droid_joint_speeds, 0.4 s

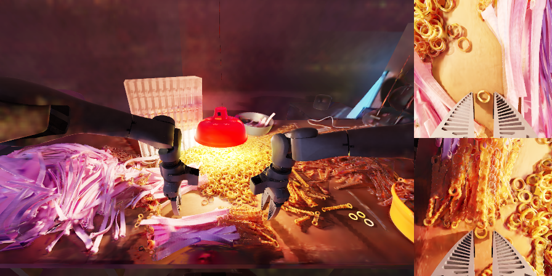R joints 15 -57 -109 -113 7 -42 61, 315 -222 21, 1 0 -100, 97 23 1, 38. L joints -23 36 117 -101 -38 54 -44, 340 146 20, 0 0 -100, -100 2 0, 41. Base. Camera -121 25 626, 86 0 -50, 0 -100 0

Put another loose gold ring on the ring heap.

[0.07, 0.02, -0.11, 0.01, 0.07, 0.02, -0.08, 0.69, 0.02, 0.00, 0.00, 0.00, 0.00, 0.00, 0.02, 0.70, 0.000, 0.000, 0.000]
